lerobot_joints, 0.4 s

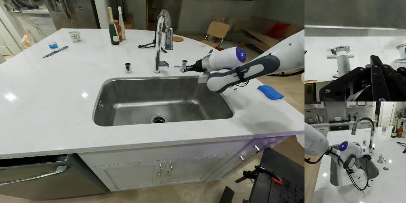R joints -31 40 11 -99 -15 192 14, 798 -272 871, 78 -18 -60, 34 92 17, 0. Camera 445 428 1277, 49 -53 -69, -71 -70 3
{"j1.pos": -31.1, "j2.pos": 40.4, "j3.pos": 11.0, "j4.pos": -99.1, "j5.pos": -14.7, "j6.pos": 192.5, "j7.pos": 13.6, "grip.pos": 0}

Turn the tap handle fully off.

{"j1.pos": -29.9, "j2.pos": 48.1, "j3.pos": 12.8, "j4.pos": -93.2, "j5.pos": -21.9, "j6.pos": 201.7, "j7.pos": 6.4, "grip.pos": 0}
